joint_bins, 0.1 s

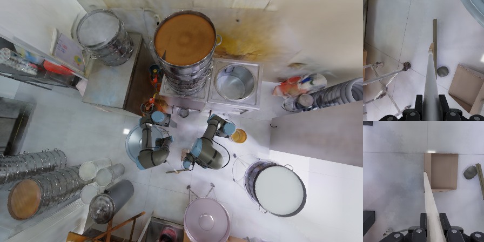R joints -294 -134 -118 -18 89 -118, -414 -12 -51, -1 -1 -100, -100 -5 1, 19. L joints 118 -149 -138 51 87 97, -497 255 -39, -52 -19 -83, 78 28 -55, 22. Camera -115 -9 1318, 11 11 -99, 18 -98 -9

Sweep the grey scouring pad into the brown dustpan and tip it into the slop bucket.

129 128 128 128 128 128 1 128 128 128 128 128 128 0
